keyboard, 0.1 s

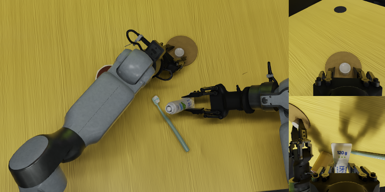R 116 1264 369, -84 53 11, 14 40 -90, 35. L 103 1327 544, 46 74 49, 73 0 -69, 49. Camera 1345, 0 96 29, 100 0 0

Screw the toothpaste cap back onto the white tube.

R> x35 L> a1 r1 w1 x42
